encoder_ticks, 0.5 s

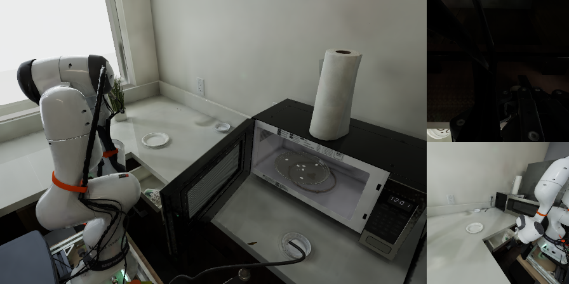R joints 75 12 -14 -154 -92 162 147, 193 331 -80, 41 3 -91, -7 100 0, 0. Camera -76 -587 751, 56 64 -53, 75 -66 0
2904,2181,1884,291,999,3894,3717,0

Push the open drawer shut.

2898,2251,1854,373,855,3797,3837,0
